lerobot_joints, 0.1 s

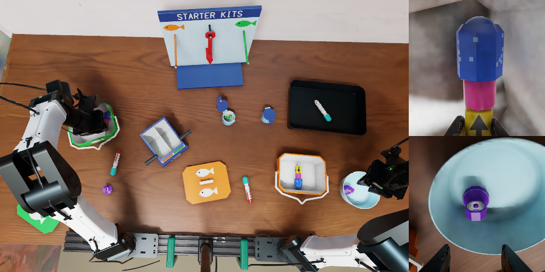R joints -46 108 81 -73 2 -11, 200 -481 100, -14 11 -98, -61 -80 0, 31. L joints 23 124 88 -58 15 13, 377 368 36, 6 -24 -97, 16 -96 25, 15. Camera 145 6 874, 25 1 -97, 3 -100 0
{"right_j1.pos": -46.2, "right_j2.pos": 108.3, "right_j3.pos": 81.2, "right_j4.pos": -73.0, "right_j5.pos": 2.1, "right_j6.pos": -10.5, "right_grip.pos": 32, "left_j1.pos": 22.9, "left_j2.pos": 123.5, "left_j3.pos": 88.1, "left_j4.pos": -57.7, "left_j5.pos": 15.2, "left_j6.pos": 13.2, "left_grip.pos": 15}

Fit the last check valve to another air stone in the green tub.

{"right_j1.pos": -46.2, "right_j2.pos": 108.3, "right_j3.pos": 81.2, "right_j4.pos": -73.0, "right_j5.pos": 2.1, "right_j6.pos": -10.5, "right_grip.pos": 31, "left_j1.pos": 22.7, "left_j2.pos": 123.2, "left_j3.pos": 87.8, "left_j4.pos": -57.3, "left_j5.pos": 15.0, "left_j6.pos": 13.0, "left_grip.pos": 29}
